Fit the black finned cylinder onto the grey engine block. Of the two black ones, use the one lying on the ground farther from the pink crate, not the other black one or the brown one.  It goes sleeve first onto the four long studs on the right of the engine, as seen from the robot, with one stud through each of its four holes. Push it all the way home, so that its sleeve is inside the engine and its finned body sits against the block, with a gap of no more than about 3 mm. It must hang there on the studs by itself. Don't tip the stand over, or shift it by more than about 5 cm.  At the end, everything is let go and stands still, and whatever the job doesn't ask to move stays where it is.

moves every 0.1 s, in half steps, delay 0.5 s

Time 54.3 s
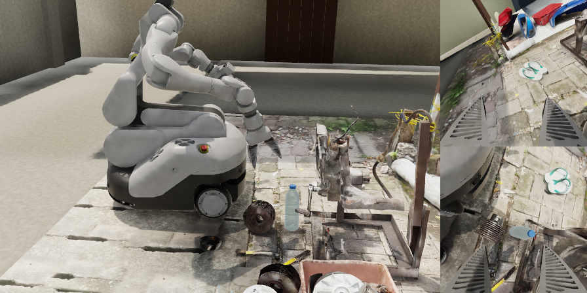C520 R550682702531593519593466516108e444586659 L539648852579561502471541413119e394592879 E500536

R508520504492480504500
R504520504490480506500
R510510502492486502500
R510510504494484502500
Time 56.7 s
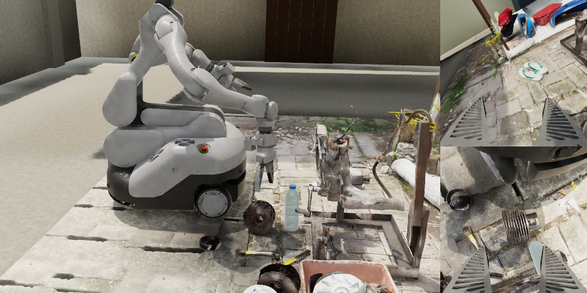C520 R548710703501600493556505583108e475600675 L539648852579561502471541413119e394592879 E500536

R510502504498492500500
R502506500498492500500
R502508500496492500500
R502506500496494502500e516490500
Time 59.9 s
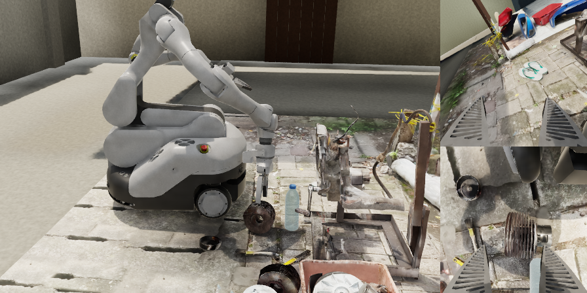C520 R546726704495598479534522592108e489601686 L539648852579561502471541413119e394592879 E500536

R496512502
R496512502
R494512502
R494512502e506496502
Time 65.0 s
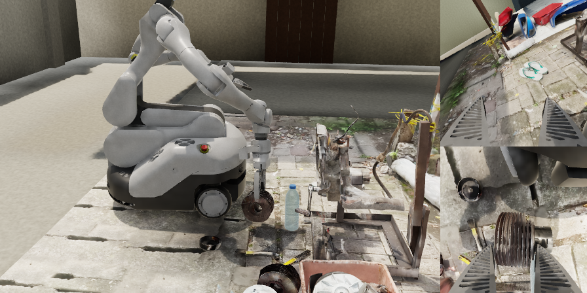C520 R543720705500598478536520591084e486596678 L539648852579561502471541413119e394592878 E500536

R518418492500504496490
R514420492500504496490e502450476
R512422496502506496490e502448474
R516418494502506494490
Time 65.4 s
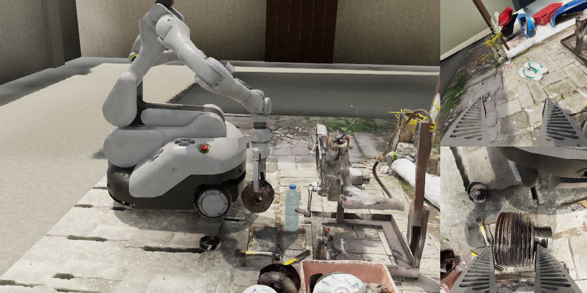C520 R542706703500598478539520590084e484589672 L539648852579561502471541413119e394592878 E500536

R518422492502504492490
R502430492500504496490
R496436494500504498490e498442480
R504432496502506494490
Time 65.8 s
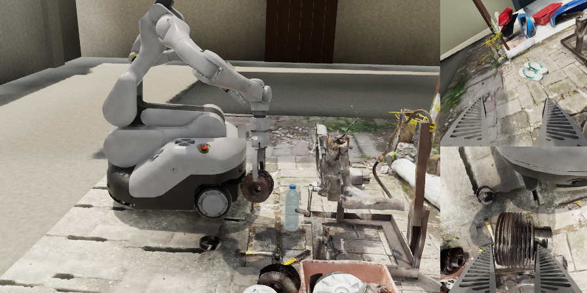C520 R541694701499598478541521589084e483582667 L539648852579561502471541413119e394592878 E500536

R516428496502506490490
R498438494500504494490
R492440496502504496490
R506434498502504492490
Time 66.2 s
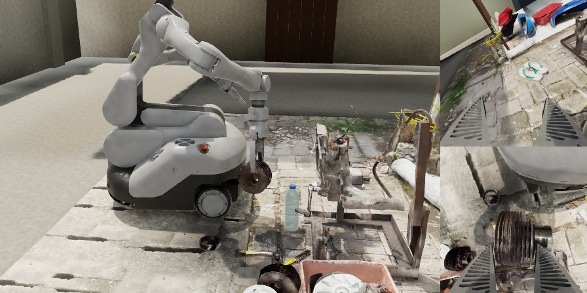C520 R537683699498597478543521588083e481574662 L539648852579561502471541413119e394592878 E500536

R504438494500504492490
R500440498502504494490
R510438500502504492490
R512444498500504492490
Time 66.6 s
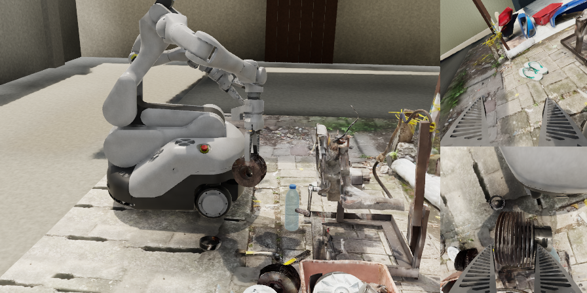C520 R532673698497597478545521587083e478564659 L539648853579561502471541413119e394592878 E500536

R510450502502502492490
R516456502502502492490
R514464502502502494490
R512472504
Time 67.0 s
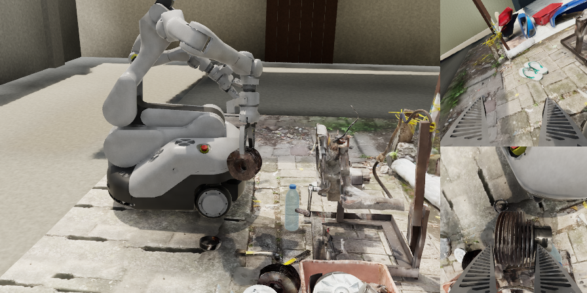C520 R527665696497597478547521586083e474557656 L539648853579561502471541413119e394592878 E500536

R512478504
R512484504e504478500
R510488506e506482500
R518486504
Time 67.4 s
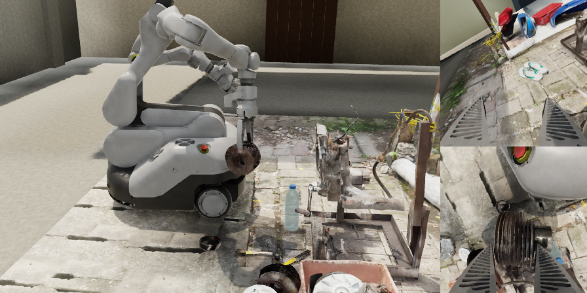C520 R525659695498598478549520585083e470551655 L539648853579561502471541413119e394592878 E500536

R518488502
R514490502
R508494502
R508494502
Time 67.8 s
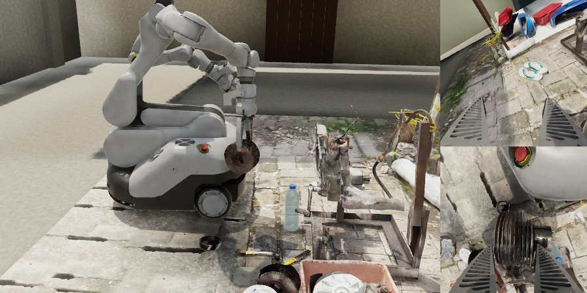C520 R524658695497598479549520585083e470549655 L539648853579561502471541413119e394592878 E500536

R506494500
R504496500
hold
hold
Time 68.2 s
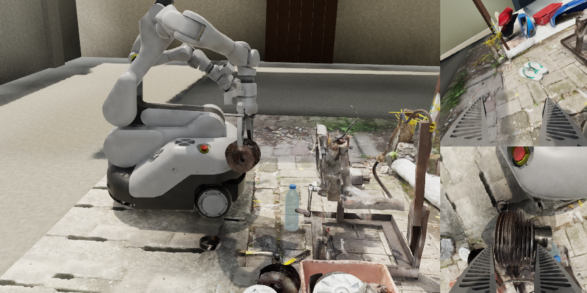C520 R526657695498598479550519585083e470548655 L539648853579561502471541413119e394592878 E500536

hold
B507501497
B512500494
B517500491
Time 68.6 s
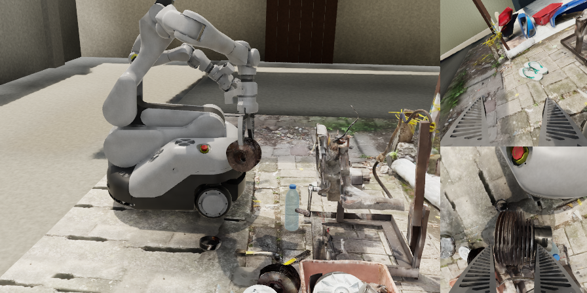C520 R526656695499598479550519585083e470548655 L539648852579561502471541413119e395592878 E500536

B520499490
B522499489
B522499489
B522499489
B522500489
B522500489
B523500489
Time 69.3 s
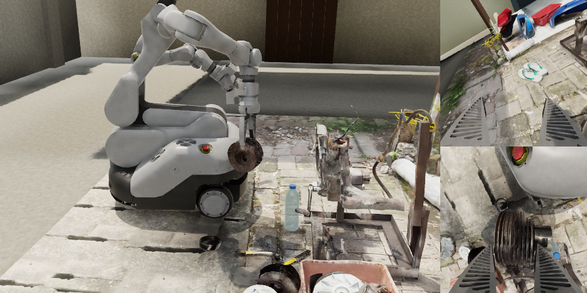C520 R528656694499598479551519584083e471548654 L543648851579561501470541414119e398592879 E500536

B523499489
B523499489
B523499489
B522499489
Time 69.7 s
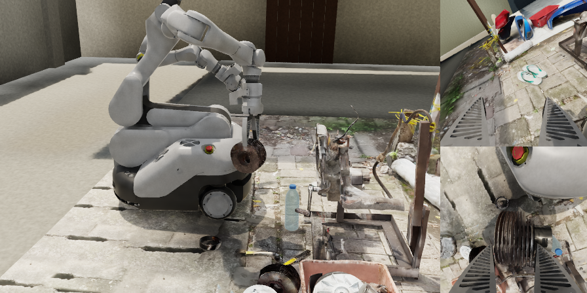C520 R531656691499598479553519583083e473548653 L549648848579561499468541415119e406592879 E500536

B522500489
B522500489
B522500489
B522500489
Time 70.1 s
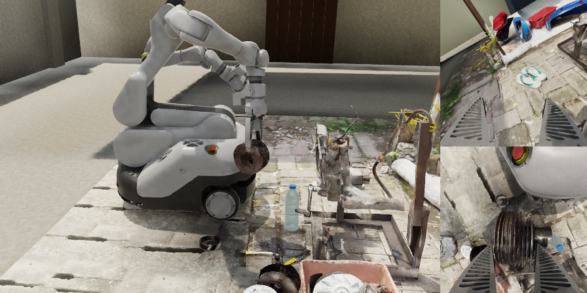C520 R534656689498598479555519582083e476548652 L556648845579561497466541415119e413592879 E500536

B522499489
B522499489
B522499489
B522499489
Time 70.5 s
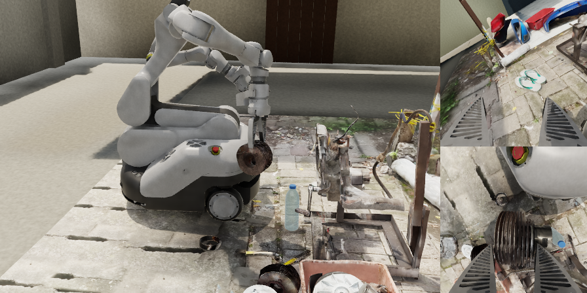C520 R537656686498598479556519581083e478548650 L562648842579561496464541416119e420592879 E500536

B522500489
B523500489
B523500489
B523500489
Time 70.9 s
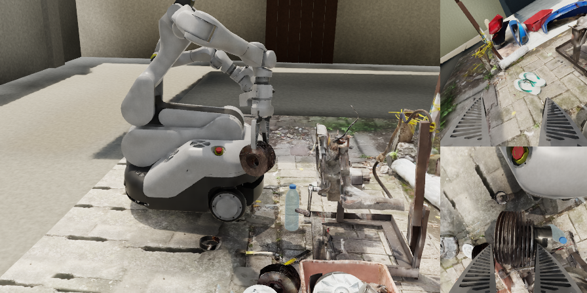C520 R540656683497598479558519579083e480548649 L568648839579561494462541417119e427592879 E500536

B522499489
B522499489
B522499488
B522499488
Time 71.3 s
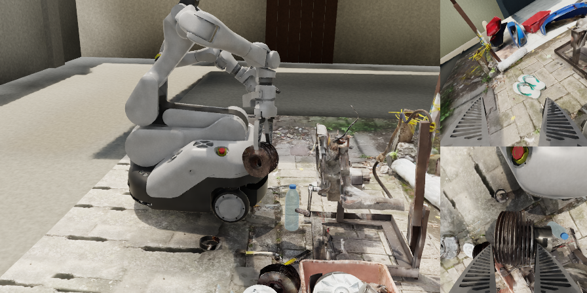C520 R543656681497598479560519578083e482548648 L575648835579561492460541418119e434592879 E500536

B522500488
B522500489
B522500489
B522500489
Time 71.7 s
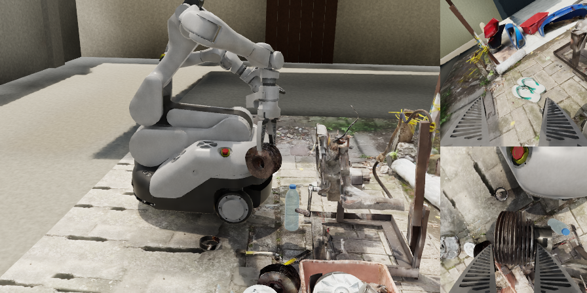C520 R546656678496598479562519577083e484548646 L581648832578561490458541419119e442592879 E500536

B522500489
B522500489
B522499489
B522499489
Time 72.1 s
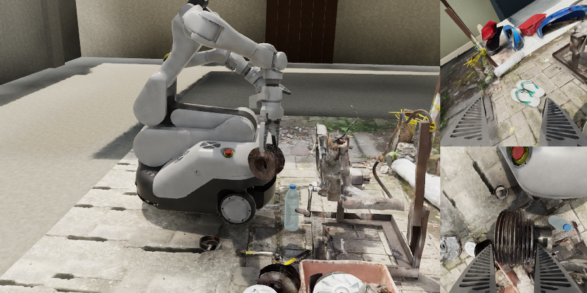C520 R548656675496598479563519575083e485548645 L587648828578561489456541420119e449592878 E500536

B522499489
B522500489
B522500489
B517501492
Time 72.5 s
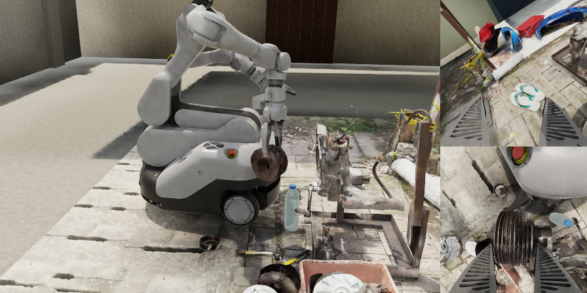C520 R551656672495598479565519574083e487548643 L593648824578561487455541421119e456592877 E500536

B512501495
B508501498
hold
hold
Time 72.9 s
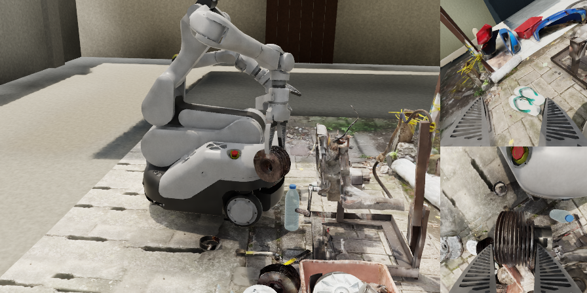C520 R553656669495598480567519572083e489548642 L599648820578561485453541422119e463592876 E500536

hold
hold
hold
R501500498
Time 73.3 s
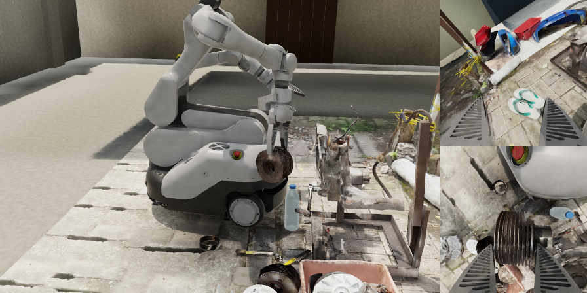C520 R555656667495598480567519571083e491548641 L602648818577561484452541422119e467592876 E500536

R501500496
R502498489500498500490
R503498485e502474500
R505498476500496498490e502466500
R516488471497494497490
R523484468499494496490
R511492469500494498490
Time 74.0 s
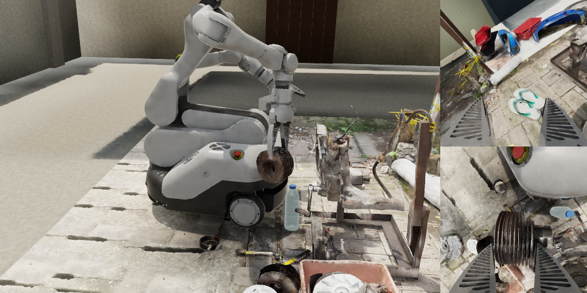C520 R555656667494598480567519571083e491548641 L603648818577561484452541422119e468592876 E500536

R504498474e500472500
R506496476500496500490e506462501
R513488468498494499490
R512490466
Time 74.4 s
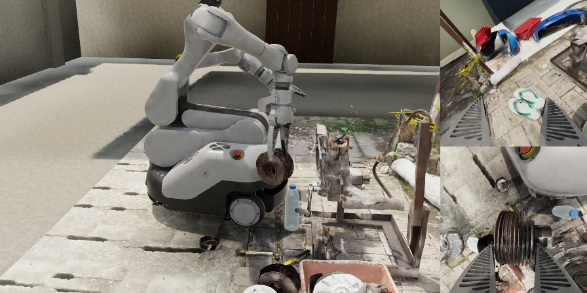C520 R556656662495598479566519573083e490544641 L603648818577561484452541422119e468592876 E500536

R505496478502496500490e500482500
R507496480e504476501
R510492473500496500490
R508494467498496500490
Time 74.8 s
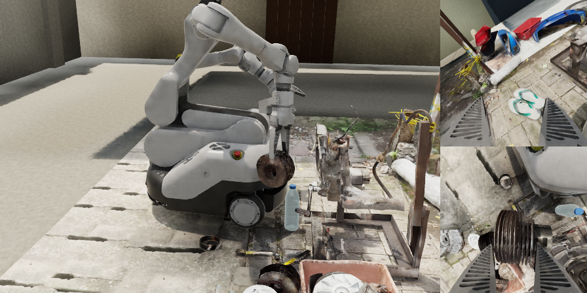C520 R556656657496598479563519575083e490540641 L603648818577561484452541422119e468592876 E500536

R504496474500494500490
R504496472
R506496472500496500490
R509496469500496500490
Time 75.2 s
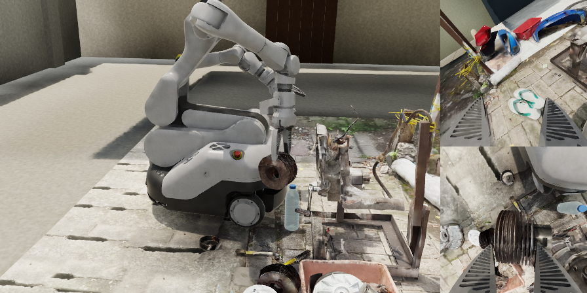C520 R557656652497598479561518577083e489538641 L603648818577561484452541422119e468592876 E500536

R506496474500496500490
R506496474500496500490e492512500
R506496472500494498490e492516500
R505498468
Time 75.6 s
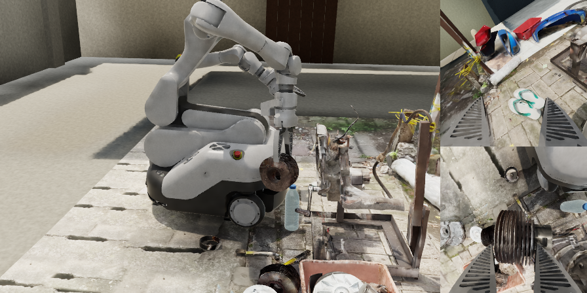C520 R558655646497598479559518579083e489537641 L603648818577561484452541422119e468592876 E500536

R503498479
R507496478500496500490
R507496471
R507496468498496500490e500520500
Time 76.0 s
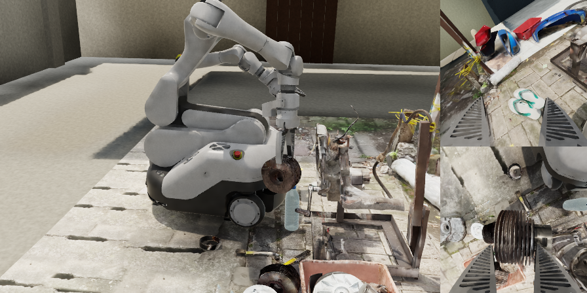C520 R559655641498598479556518580083e489538641 L603648818577561484452541422119e468592876 E500536

R504498474e496526501
R499504478502498501490
R497504478502496501490
R505498468498494500490
